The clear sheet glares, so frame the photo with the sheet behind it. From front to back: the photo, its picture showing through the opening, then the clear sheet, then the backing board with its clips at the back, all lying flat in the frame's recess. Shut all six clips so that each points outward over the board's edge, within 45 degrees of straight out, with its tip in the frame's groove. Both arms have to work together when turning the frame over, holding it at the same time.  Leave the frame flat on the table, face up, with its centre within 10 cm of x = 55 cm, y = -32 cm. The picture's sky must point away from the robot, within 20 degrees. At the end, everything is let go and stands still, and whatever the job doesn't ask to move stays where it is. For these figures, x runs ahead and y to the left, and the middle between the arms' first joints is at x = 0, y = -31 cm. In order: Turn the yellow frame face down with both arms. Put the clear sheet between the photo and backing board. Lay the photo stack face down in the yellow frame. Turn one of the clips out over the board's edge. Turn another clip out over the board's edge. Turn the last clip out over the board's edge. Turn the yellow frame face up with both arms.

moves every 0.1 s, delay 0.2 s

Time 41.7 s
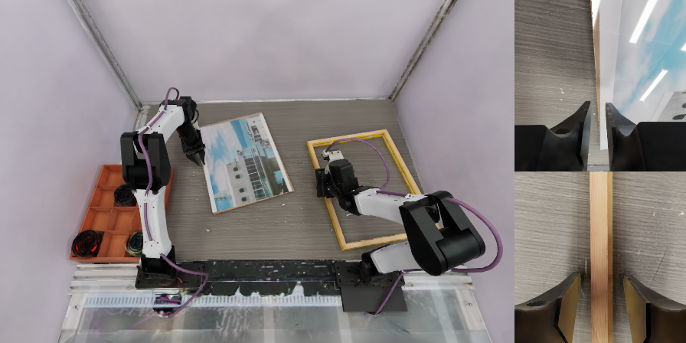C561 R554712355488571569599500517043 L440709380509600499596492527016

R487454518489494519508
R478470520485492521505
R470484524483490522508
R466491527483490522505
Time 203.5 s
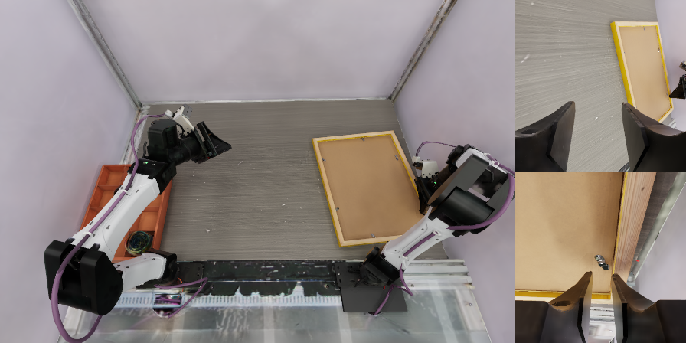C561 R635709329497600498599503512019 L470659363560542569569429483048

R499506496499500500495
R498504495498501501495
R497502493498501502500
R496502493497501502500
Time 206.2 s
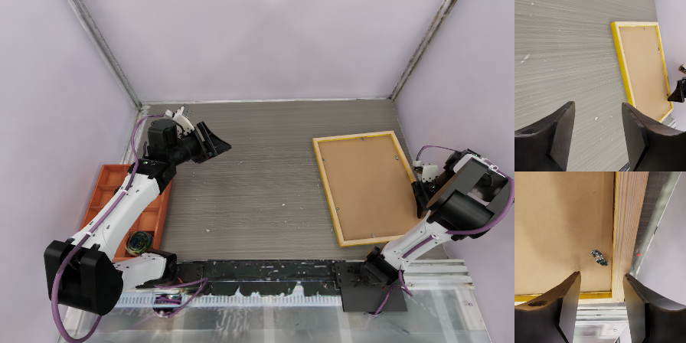C561 R635711324504600497600496507048 L470659363560542569569429483048

R501482516504497488505
R498483517504496491500
R497481518505496492500
R496480518504495493500
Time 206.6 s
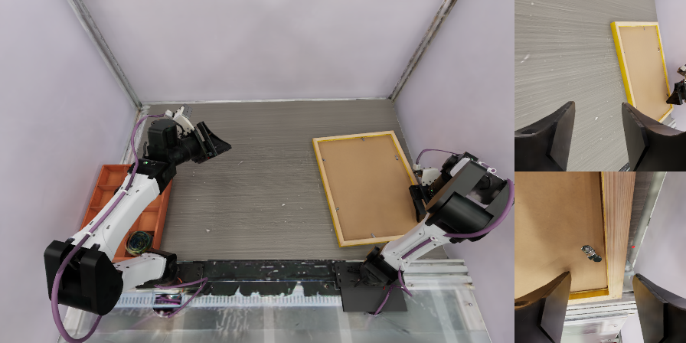C561 R637712322512599495599489505061 L470659363560542569569429483048

R494480517504495494500
R494479517504495494500
R494479517504495494500
R494479517504495494500
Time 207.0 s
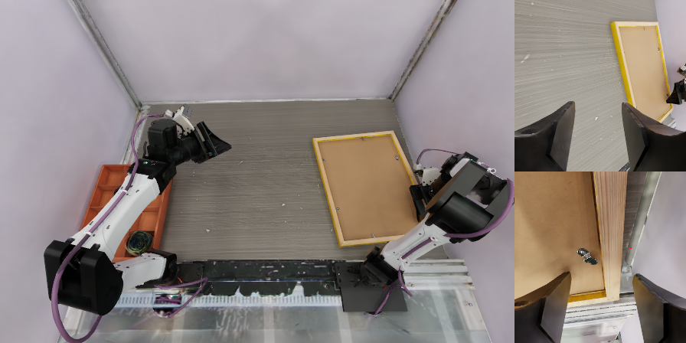C561 R638712323513599496599487504061 L470659363560542569569429483048

R494480515504495495500
R496484511503497496500
R498491504
R499497500
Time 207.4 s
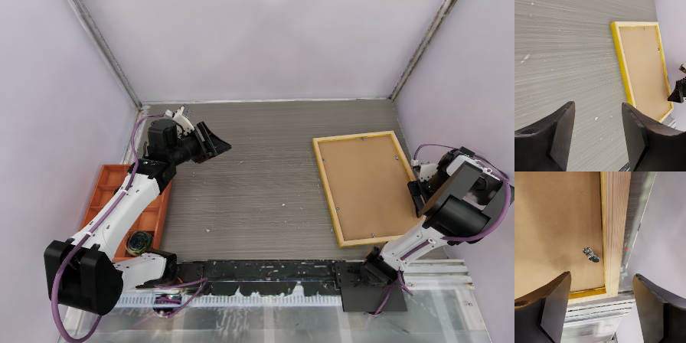C561 R637708326517598499598483508061 L470659363560542569569429483048

hold
hold
hold
hold
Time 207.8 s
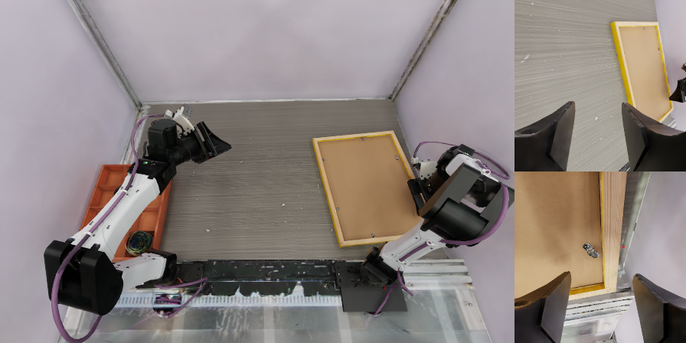C561 R636707327519598500598481508061 L470659363560542569569429483048

R501500502
R501500502
R501500502
R501500502
R501500502
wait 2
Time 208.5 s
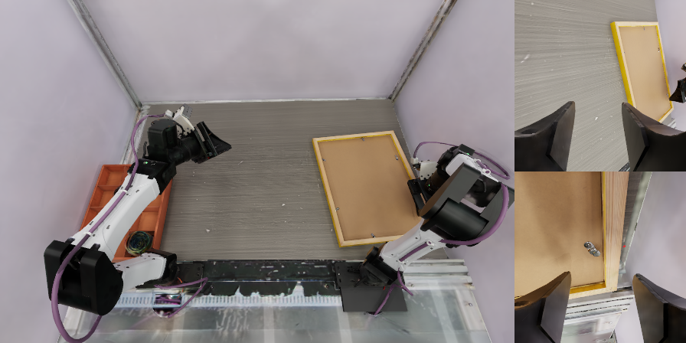C561 R636706327518598500598482508061 L470659363560542569569429483048

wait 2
R500503500
R501505500
R501508500499499501500
R501511501
R502513501
R502514502
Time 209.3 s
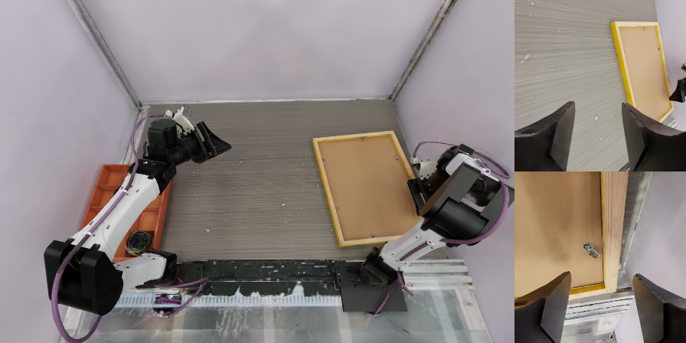C561 R636707327518598499598482508061 L470659363560542569569429483048

R502512501
R500513499
R499515497
R497515496
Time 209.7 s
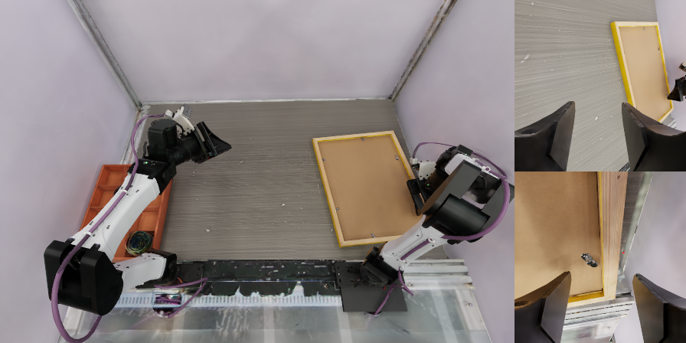C561 R637709328518598500598482508061 L470659363560542569569429483048

R496515495
R496514495
R497512495
R496510495
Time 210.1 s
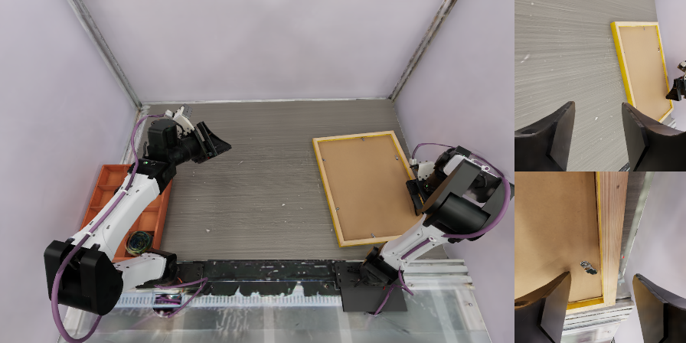C561 R638711328519598500598481508061 L470659363560542569569429483048

R496510495
R496510495
R496510495
R496509495
R496509495
R496509495
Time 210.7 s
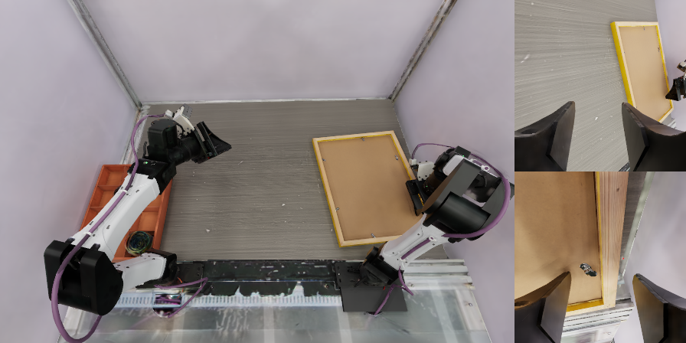C561 R638711328519598500598481508061 L470659363560542569569429483048

R496509495
R496509495
R496509495
R496509495
R496509495
R497509494499499502492
R497510494499499502492
R499510493499499502484
R502510493499500501489
R504510493499500500480
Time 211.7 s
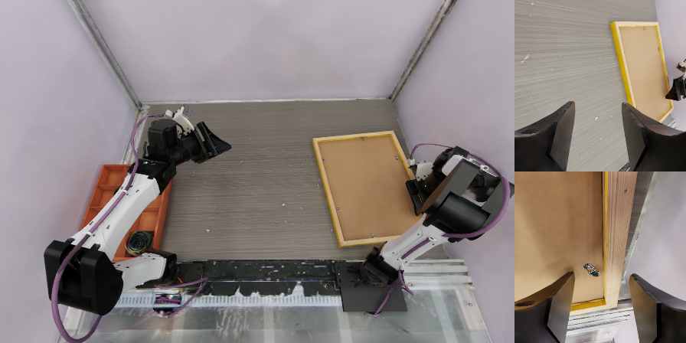C561 R637712328518598500598482509053 L470659363560542569569429483048

R507510494500500500486
R507509494500500500479
R504509493499500502487
R504509494499501502485
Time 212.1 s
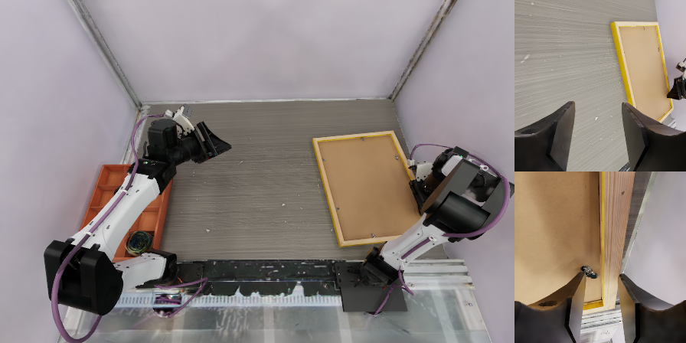C561 R638712328520598500598480510032 L470659363560542569569429483048

R503508495499501502487
R503508496499501503487
R503508497499501503488
R503508497499501503490
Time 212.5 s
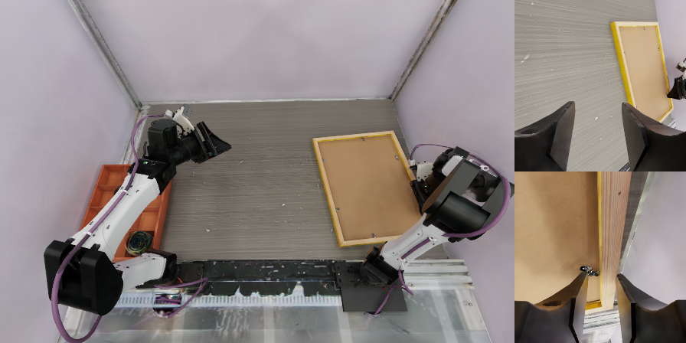C561 R638712328520598500597480510028 L470659363560542569569429483048

R503508497
R503508497
R503508497
R503508497
R503508497
R503508497
R503508497
R503508497
R503508497
R503508497
R502508497
R503508497
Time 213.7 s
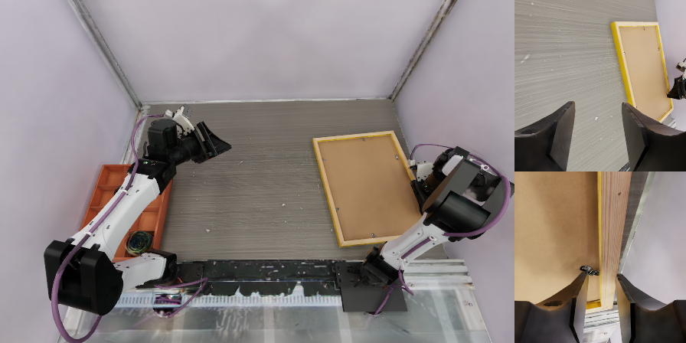C561 R638712328520598500597480510027 L470659363560542569569429483048

R502508497500502503492
R498506498501501504500
R498506498501501504500
R498506498501501504500
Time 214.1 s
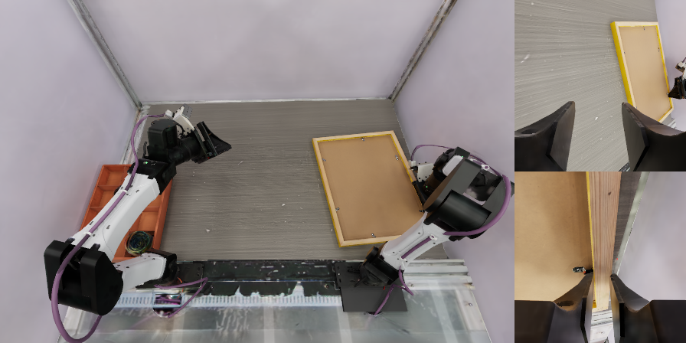C561 R640712328522598499597479511016 L470659363560542569569429483048

R498506498501501504500
R498506498501501504500
R498506497501501504500
R498506498501501504500
R498506498501501504500
R498506498501501503500
R498506498501501503500
R498506498501501503514
R498506498501501503514
R497506497501501504511
R492508497500500506500
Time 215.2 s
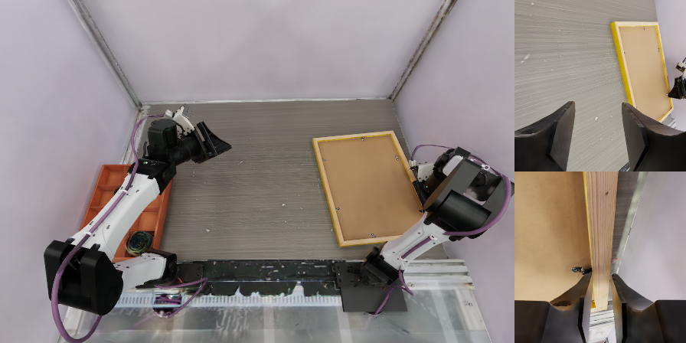C561 R640712328523597499597478510023 L470659363560542569569429483048

R492508497500500506500
R492508497500500506500
R492502497500500506500
R492496497500500506500
R492483497500501506511
R493470498501501505511
R495465501501501504512
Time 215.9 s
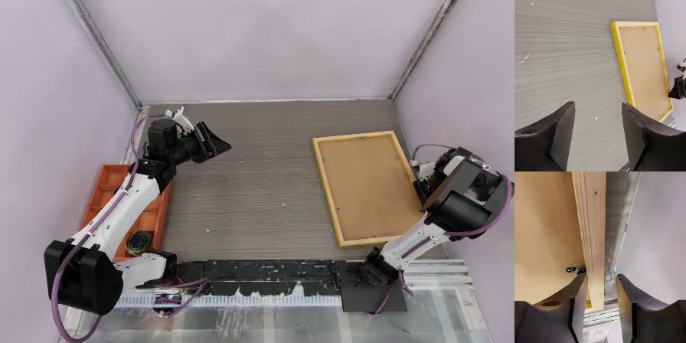C561 R641712328523597499597478510031 L470659363560542569569429483048

R498463505502501501505
R497468519503501501506
R495474533504501501500
R494480532503501501500
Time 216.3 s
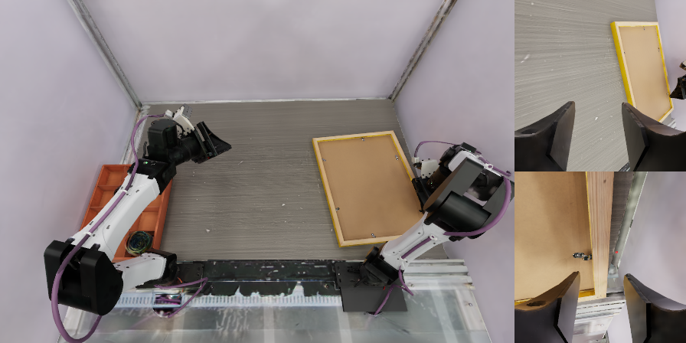C561 R639707329517598498598483510044 L470659363560542569569429483048

R491489536502501502500
R489494535501502504500
R490493540501502504500
R491491546502502503507
